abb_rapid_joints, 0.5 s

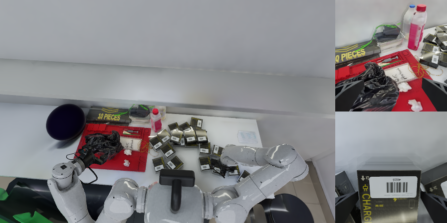R joints -134 44 88 -124 -21 -13 28, 274 -300 37, 0 0 -100, 22 97 0, 84. L joints 130 -64 -167 -130 -16 50 -82, 257 411 262, 76 -30 -58, -38 -93 -1, 90. Camera -94 30 1226, 55 3 -84, 8 -100 1
T_ROB_R: MoveAbsJ [-134.1,44.0,88.5,-123.9,-21.0,-13.4,27.9], vmax, fine, tool0;
T_ROB_R: g_MoveTo 84.0;
T_ROB_L: MoveAbsJ [130.2,-64.0,-167.1,-129.6,-15.5,49.5,-81.9], vmax, fine, tool0;
T_ROB_L: g_MoveTo 89.8;

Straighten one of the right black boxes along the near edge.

T_ROB_R: MoveAbsJ [-136.2,43.8,89.2,-123.0,-21.5,-12.7,27.6], vmax, fine, tool0;
T_ROB_R: g_MoveTo 32.3;
